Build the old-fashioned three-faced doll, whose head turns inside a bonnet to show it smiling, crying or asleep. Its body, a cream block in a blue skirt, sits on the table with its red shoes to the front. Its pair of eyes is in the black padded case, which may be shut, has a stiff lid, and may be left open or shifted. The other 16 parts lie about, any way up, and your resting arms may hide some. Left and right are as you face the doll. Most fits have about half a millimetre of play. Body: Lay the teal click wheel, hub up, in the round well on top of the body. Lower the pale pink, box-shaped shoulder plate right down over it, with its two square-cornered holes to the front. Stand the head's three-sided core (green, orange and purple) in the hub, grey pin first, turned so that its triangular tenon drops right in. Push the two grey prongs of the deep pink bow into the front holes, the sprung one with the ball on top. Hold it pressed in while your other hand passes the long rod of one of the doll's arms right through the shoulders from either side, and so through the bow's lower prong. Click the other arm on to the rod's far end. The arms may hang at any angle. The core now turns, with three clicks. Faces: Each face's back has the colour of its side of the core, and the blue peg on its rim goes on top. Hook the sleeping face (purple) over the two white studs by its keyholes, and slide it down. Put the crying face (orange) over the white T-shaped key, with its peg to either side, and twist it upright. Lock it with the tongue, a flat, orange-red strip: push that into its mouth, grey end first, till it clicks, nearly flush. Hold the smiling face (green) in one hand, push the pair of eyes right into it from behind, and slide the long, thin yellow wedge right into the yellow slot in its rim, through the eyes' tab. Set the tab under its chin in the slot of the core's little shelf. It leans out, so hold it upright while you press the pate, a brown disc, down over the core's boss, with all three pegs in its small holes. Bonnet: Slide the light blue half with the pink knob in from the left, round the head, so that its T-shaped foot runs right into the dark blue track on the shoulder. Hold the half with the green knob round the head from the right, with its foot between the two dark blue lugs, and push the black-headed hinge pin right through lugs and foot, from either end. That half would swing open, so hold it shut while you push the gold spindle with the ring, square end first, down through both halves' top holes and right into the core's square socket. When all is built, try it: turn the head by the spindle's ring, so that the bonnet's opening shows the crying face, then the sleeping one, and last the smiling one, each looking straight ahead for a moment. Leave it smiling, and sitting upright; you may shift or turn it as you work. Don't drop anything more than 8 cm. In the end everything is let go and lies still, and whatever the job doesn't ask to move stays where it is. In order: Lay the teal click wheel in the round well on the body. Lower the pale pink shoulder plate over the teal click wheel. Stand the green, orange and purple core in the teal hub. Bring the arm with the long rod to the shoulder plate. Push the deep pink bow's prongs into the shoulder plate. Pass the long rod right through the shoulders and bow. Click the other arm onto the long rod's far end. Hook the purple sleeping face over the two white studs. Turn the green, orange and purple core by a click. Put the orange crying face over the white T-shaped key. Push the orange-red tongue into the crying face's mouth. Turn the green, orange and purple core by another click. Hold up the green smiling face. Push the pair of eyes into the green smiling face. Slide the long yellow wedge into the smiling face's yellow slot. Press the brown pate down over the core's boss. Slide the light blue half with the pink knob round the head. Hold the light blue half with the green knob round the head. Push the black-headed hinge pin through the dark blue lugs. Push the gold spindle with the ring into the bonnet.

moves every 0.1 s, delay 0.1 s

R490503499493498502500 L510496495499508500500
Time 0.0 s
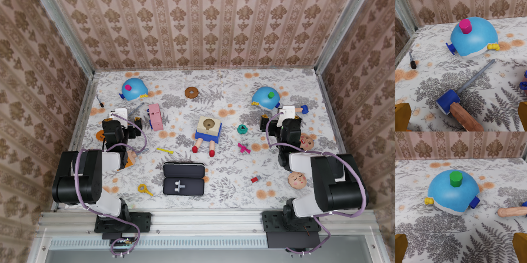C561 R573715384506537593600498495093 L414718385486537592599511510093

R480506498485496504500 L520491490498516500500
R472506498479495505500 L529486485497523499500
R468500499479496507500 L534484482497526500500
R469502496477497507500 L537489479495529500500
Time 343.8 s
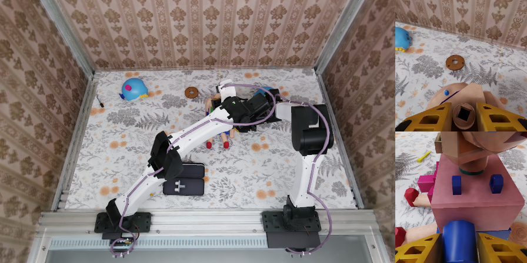C561 R527726383407538503503500600030 L511690388466545583592500538019

R500501499500500500520 L501501499498501500515
R501500500500500500513 L500501499498501500514
R503497503 L498496501
R511494504 L500492497502502501500
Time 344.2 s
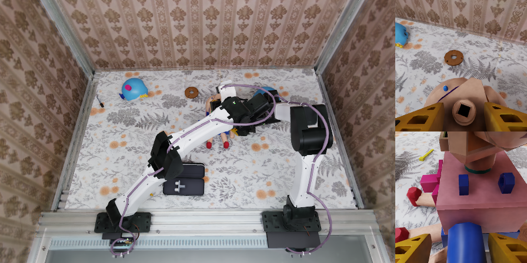C561 R526727381408538501502501600049 L512691388467548581593500537033

R519492505 L502487492502505501500
R525484503501501501500 L506481484502511501500
R532477503 L511475477502516501500
R533475499495504499500 L510473475501520502500
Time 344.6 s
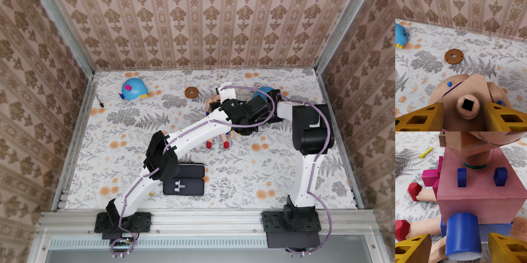C561 R530727382408539502502499600049 L512691385471549582595503532034

R532475495490505497500 L509471478500523502500
R527481492484507494500 L496475488498520505500
R525484491482509492500 L486471499500516505500
R523487491480512490500 L480468503501514506500
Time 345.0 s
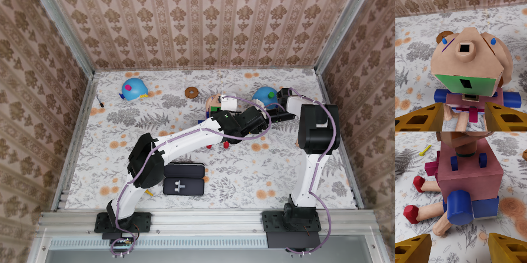C561 R539725382410543503507509599049 L512696374484560579598516507034

R523485492479514489500 L476469502501513507500
R524483493480516489500 L477471500500513508500
R525483492479517489500 L480474498500513508500
R525486491479518489500 L481476495500513509500
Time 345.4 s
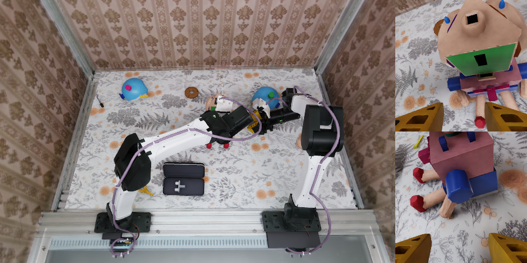C561 R545725380415553504520525595049 L506698370489568572595528488034

R525489490478519488500 L480479492499513510500
R524490489478519488500 L478480490498513512500
R524489489479520489500 L478480488497514512500
R525488489480521489500 L478482487497514512500
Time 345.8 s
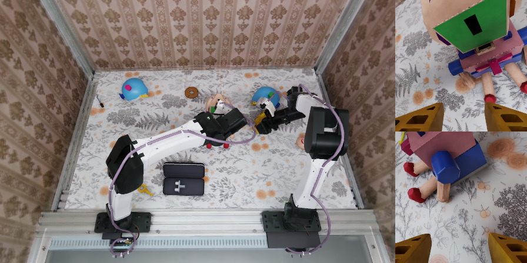C561 R551726379423563505538538584049 L502700364492576565588536469034

R526488489480522489500 L478483486497515512500
R526488489481522489500 L478485485496515512500
R525489489481523489500 L478486485496516512500
R525489488482523489500 L479487485496516511500
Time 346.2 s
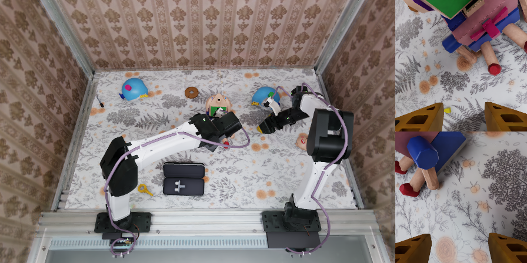C561 R556726378430571506554546570049 L498703358491583556577541452034

R525489488483524489500 L479487484495517511500
R526489489484524489500 L480488484495517510500
R526489489484525489500 L481489484495518510500
R526489489485525488500 L481490483494519510500
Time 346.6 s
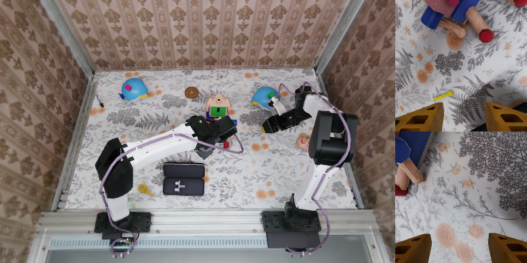C561 R563728376441580507573550548049 L492707349488590542561540431034

R526489488486526488500 L481491483493519509500
R526489488487527488500 L481492482493519508500
R528489489488527489500 L481494481492519507500
R529489490489528488500 L482495481492520507500
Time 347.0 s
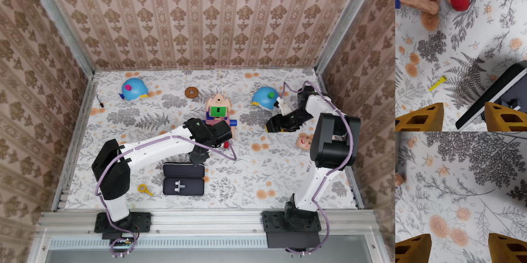C561 R569728374451587507586546524049 L487711341485594529543533416034

R530490490489528488500 L483497481491520506500
R531490489490528488500 L484500479491521506483
R532489490490528488500 L485501478491521506483
R533489489491528487500 L488505476490521505490
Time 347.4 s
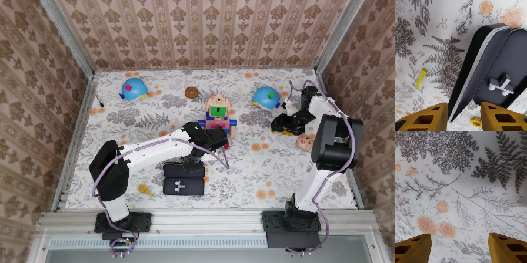C561 R576729372462592507592538498049 L482715333481597515525519405022

R534489489491528487500 L491508475490520505500
R536488489492528487540 L494515475491518504500
R538487488492528487540 L497520476492517503500
R530486490494522489523 L498515487496512501500
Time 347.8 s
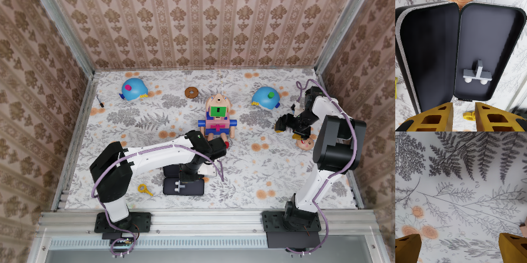C561 R584731371474596505592527473078 L480721322477597502507504400017

R531485491495522489500 L504519495501508499500
R533485492495522489500 L509523501505505497500
R529484494497518490500 L510520504506504497500
R532484495497519489500 L510512508507503496500
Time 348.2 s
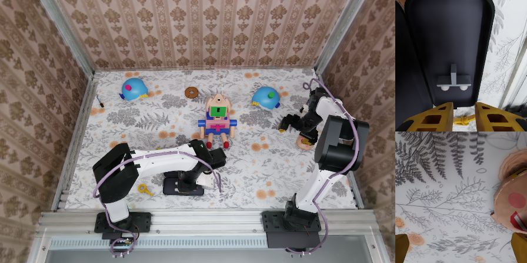C561 R589732369480598503588519457090 L478727316473596496501496400017

R530485496498518489500 L511502513508501495500
R531485496498518489500 L509499514508501495500
R526486496498515491500 L507498513508501496500
R524486497499513492500 L506498513508501496500
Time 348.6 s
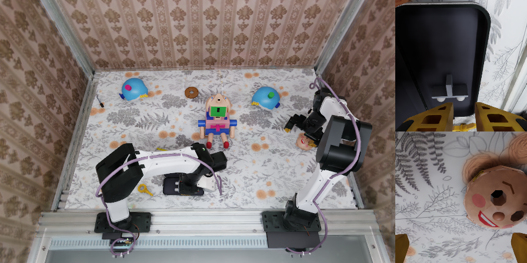C561 R596731367489599501581510443090 L479730315474596495500495400017

R521487497499512493500 L504498512508501497500
R521488497498512493500 L502497510507501498500
R521488497498512493500 L501496508505501499500
R521489497498511493500 L500495506504501499500
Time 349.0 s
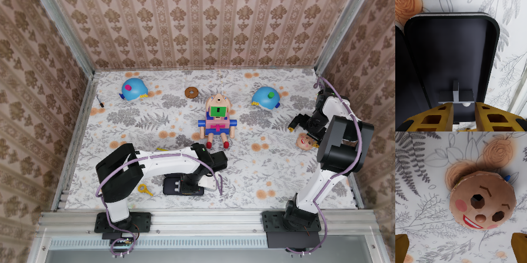C561 R600731367493600501577507436090 L481731316476597499499499400017

R520491495498511493500 L500495503
R519492495497510494500 L500496502
R516492496498508495500 L500498500
R513492496498507495500
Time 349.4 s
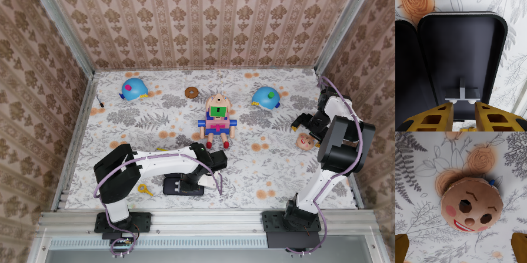C561 R603730367496600501573504431090 L481730318477597502499502400017

R511492496498505496500
R511492497498505496500
R510492497499504497500
R509493497499504497500
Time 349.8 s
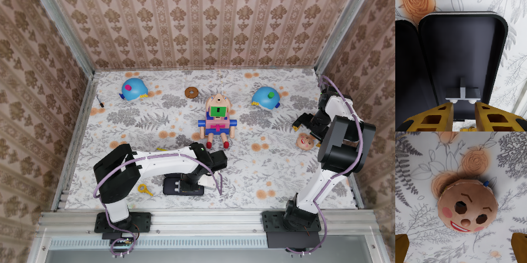C561 R604730367497600500571502430090 L481730318477597503499502400017

R506496497499502498500
R503497498
R501497500
R500498501
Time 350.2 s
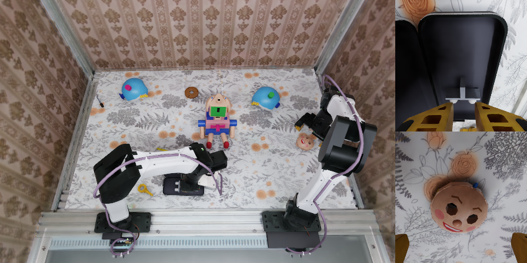C561 R606729366499600499569500428090 L481730318477597503498502400017

R500498501
R500498501
R500498501
R500498501
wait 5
R500502501
R500506502
R500510502
R499513501
R499517501501501500500
R499521500
R499522501
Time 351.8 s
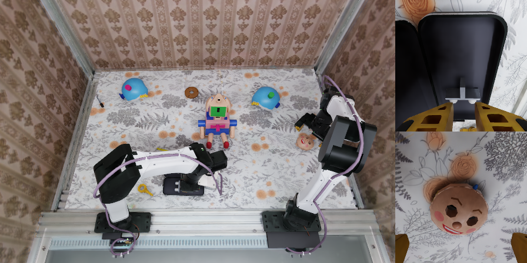C561 R606730366500600499569500428090 L481730318477597503498502400017

R499522502
R499524501
R498526500
R498524499
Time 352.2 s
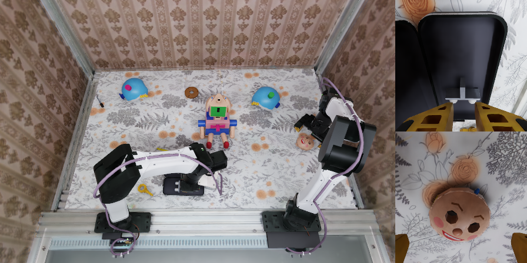C561 R606731367501600501569500427090 L481730318477597503498502400017

R498524500
R498525499
R497525499
R497526498
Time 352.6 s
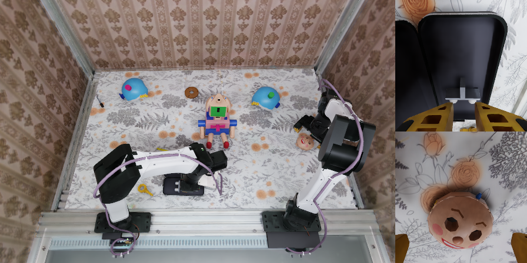C561 R607734367501600502569501427090 L481730318477597503498502400017

R497525498
R497524498
R497522498
R497519498
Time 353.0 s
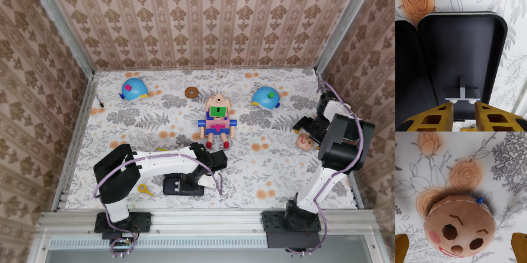C561 R607737367501600501569501427090 L481730318477597503498502400017

R497518498
R497518497
R496518497
R497515497
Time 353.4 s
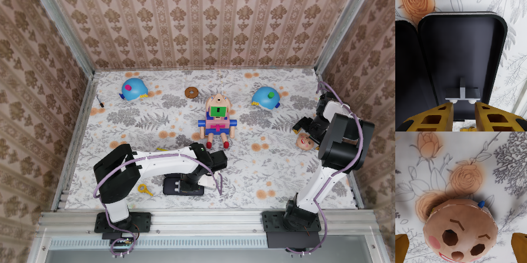C561 R607738367501600501568500427090 L481730318477597503498502400017

R498508499
R499502501
hold
hold
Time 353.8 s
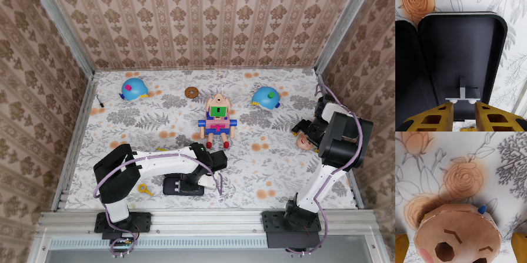C561 R606741366500600500568500427090 L481730318477597503498502400017

hold
hold
R499499499500500500460
R499499499500500500460
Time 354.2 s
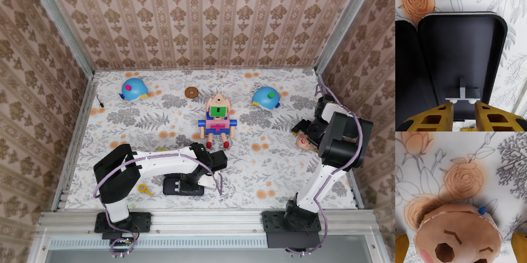C561 R606741366500600500568500427082 L481730318477597503498502400017

R500499500500500500460
R500499500500500500460
R500499500500500500460
R500499500500500500460
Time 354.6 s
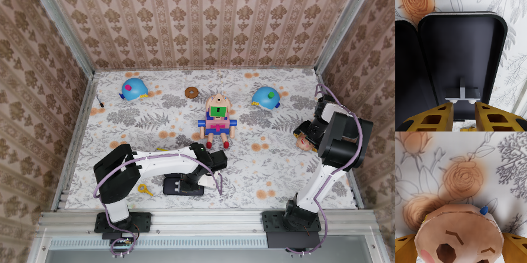C561 R606742366500600500568500427070 L481730318477597503498502400017

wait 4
R499487500 L499502501498500508500
R499476500 L499505503497500516500
R499466500 L499507503497500515500
R500459501 L498504504499500510500
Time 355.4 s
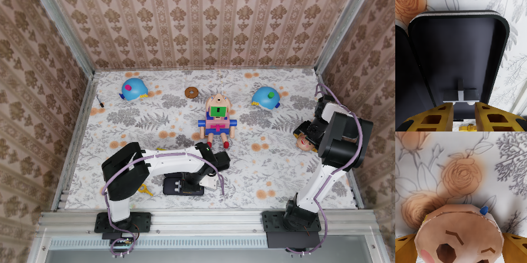C561 R606741366499600498568499427070 L481732317469595499498498400017

R500459502 L494498503501500506500
R499468500 L495499505502499504500
R499478498 L496503506502499503500
R499484498 L495506506503499502500
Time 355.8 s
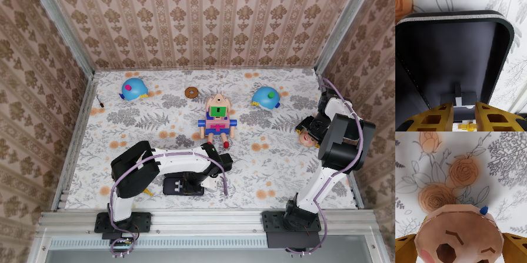C561 R606734366500600499568499426070 L480734317463593497498496400017

R499485500 L494508507503499502500
R500485501 L495507507503499501500
R500485502 L496509507503499500500
R500486503 L498510508503499499500
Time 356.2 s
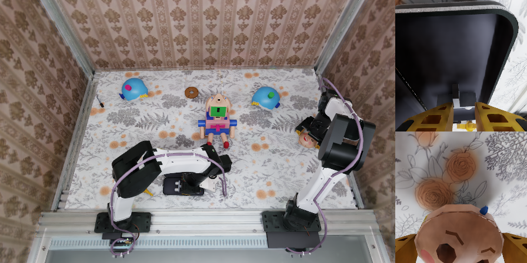C561 R606733365499600497568499426070 L478735316461592496498495400017

R501489503 L498510508503499500500
R500495501 L499511508503499499500
L498512509503499499500
L497513509503499499500
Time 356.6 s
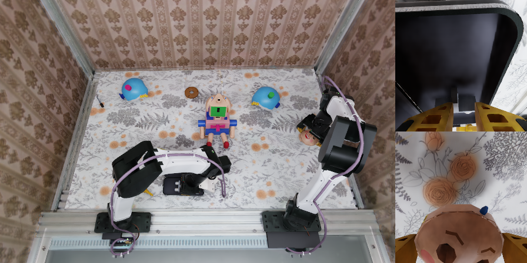C561 R606730366500600500568500426070 L478736316461592496498495400017

L497512508503499499500
L498512508503499499500
L498512508503499499500
L498512508503499499500
L498512508503499499500
L498512508503499499500
L499512508503499499500
L499512508503499499500
L499512508503499499500
L499512508503499499500
L499512508503499499500
L498512508503499499500
L499512508503499499500
L500508506502500499500
L501504503
L502500501500500499500
L503497500500501500500
L503497504501500499500
L504498507502499499500
L504498509503499499500
L504498509503499499500
L504498509503499499500
L504498508503499499500
L504498508503499499500
L504498507503499499500
L502499506
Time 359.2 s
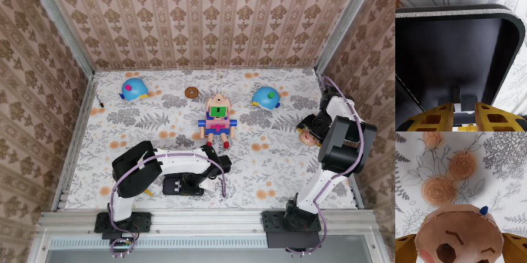C561 R606730366500600499568500426070 L478736317462592498497496400017

L501500504
L500500502
hold
hold
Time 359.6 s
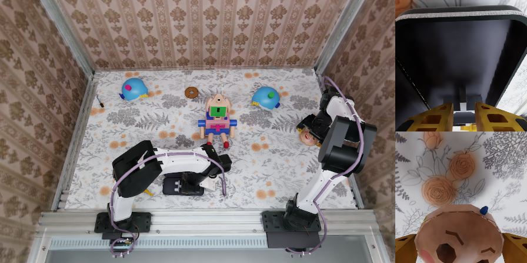C561 R606730366500600499568500426070 L478736318461592499497498400017

hold
L500502500
L499505500
L498507500
L497510500
L495512500
L493513499
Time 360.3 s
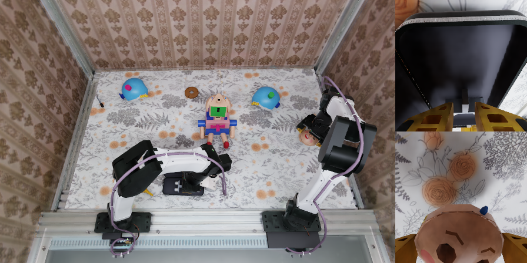C561 R606730366500600500568500426070 L479736319462593499498498400017

L492512498
L494509498
L495507498
L495507498
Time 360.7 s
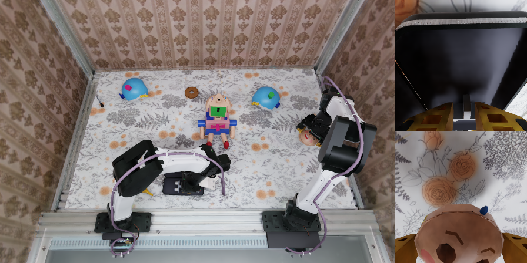C561 R606730366500600500568500426070 L478738319463593499498499400017

L494506497
L494506497
L495505498
L498503499
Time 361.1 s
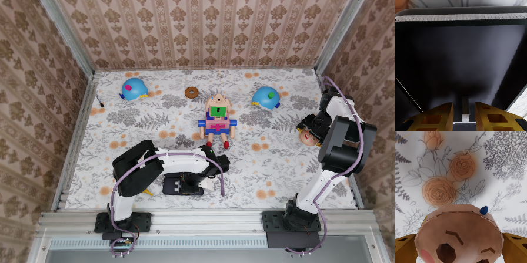C561 R606730366500600500568500426070 L477739319462592499498498400017

hold
hold
hold
hold
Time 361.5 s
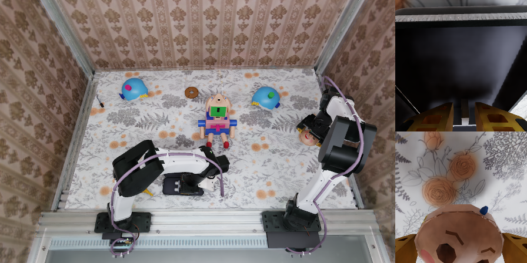C561 R606730366500600500568500426070 L477739318462593499498498400017

L499500499500501500483
L500500499500501500483
L500499500500501500495
L500499500500501500495
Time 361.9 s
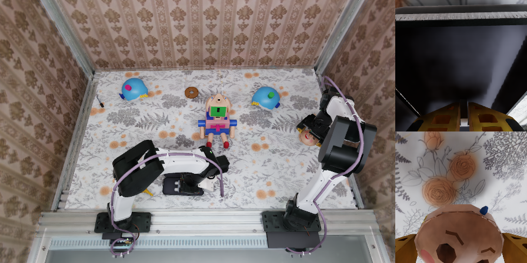C561 R606730366500600500568500426070 L477740318462592499498498400005

L500500500500501500495
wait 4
L500492499
L500484497
R488494498505497494490 L499472499
R475487495510494489490 L497459501
R465478494516493484490 L502449505500495496495
R467466501523493481490 L505444510499490493495
R473464505527496481490 L507452511498484490495
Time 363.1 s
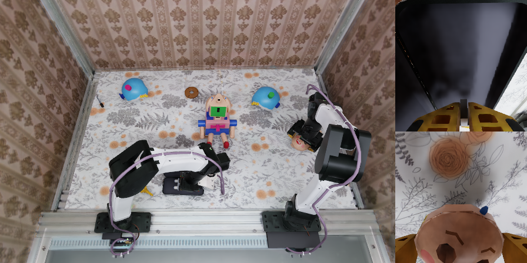C561 R595730361506600504574499433070 L478733320463593500499499400005

R475468505528498483490 L507462509496479489495
R487477507521501487490 L505473501495483492495
R486476508522501489490 L509476500495482490495
R483474508525501490490 L513475502495480488495
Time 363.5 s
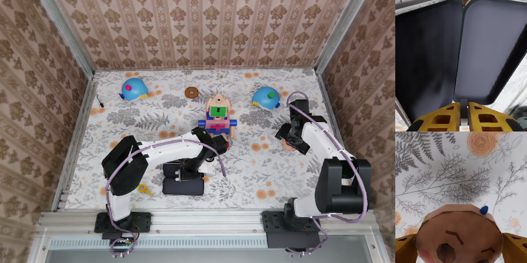C561 R584723358517595525580502440070 L479725325470595495512498401005

R487476506521502492490 L513477501496482489495
R482471507524501494490 L514475504496480487495
R481469508527503495490 L516474504495479486495
R485475505523503495490 L515475502496482487495
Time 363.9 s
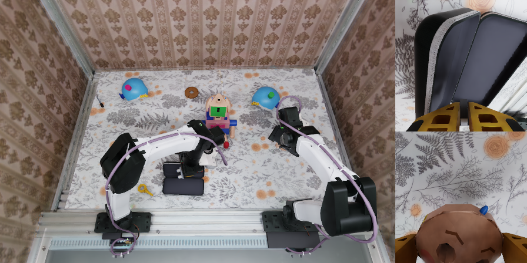C561 R576719357520589541582507444070 L481723328479597488527494404005

R481471505526502498490 L516472505496480486495
R479468507528504499490 L517471505495479485495
R485473507524504499490 L516472504496482486495
R480469507526504502490 L516470506496481485495
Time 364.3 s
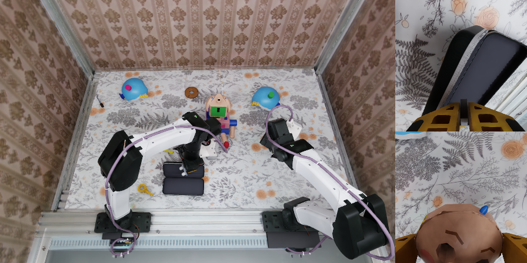C561 R567716354519580557586515451070 L484721331490598483541489410005

R479467506529505505490 L517468506495479483495
R484471505525505504490 L516469504496483485495
R480467505526504507490 L517466508496481483495
R478465506528505509490 L519464509496480482495
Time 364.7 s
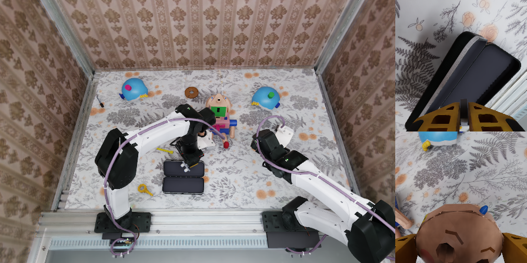C561 R559712353515569571587525457070 L485718334500598479554482418005

R470463502530504513490 L519461512495477480495
R467460501532504516490 L519458515495475478495
R469458501531505520490 L520456515494475477495
R470457501530506522490 L522454515494475477495
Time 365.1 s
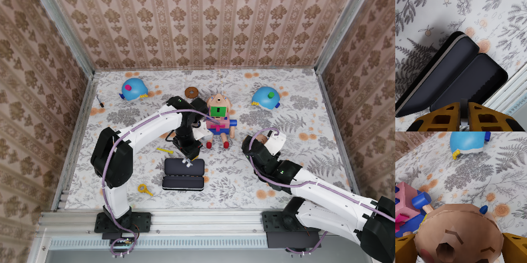C561 R547707350505554584586540469070 L486713338515596475567472431005

R470456501529506525490 L523453517494476476495
R470456500528506527490 L523451518494476475495
R470459499525505528490 L522449519494477474495
R470461498523504529490 L522448521494477473495
